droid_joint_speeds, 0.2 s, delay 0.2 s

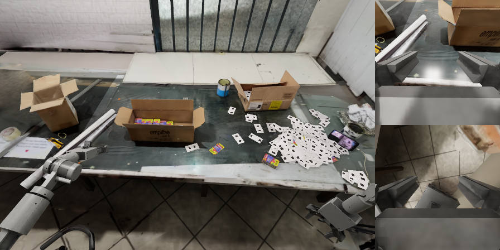R joints 83 -89 -45 -95 13 95 32, 330 -571 124, -1 0 -100, -85 -53 1, 74. L joints 79 95 -98 -81 10 44 -17, 688 488 212, 73 1 -68, 1 -100 0, 74. Torso joints 293. Base. Camera 106 2 1007, 69 0 -73, 1 -100 0

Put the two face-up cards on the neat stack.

[0.00, 0.00, 0.00, 0.00, 0.00, 0.00, 0.00, 0.00, 0.00, 0.00, 0.00, 0.00, 0.00, 0.00, 0.00, 0.00, 0.000, 0.048, 0.010, 0.08]
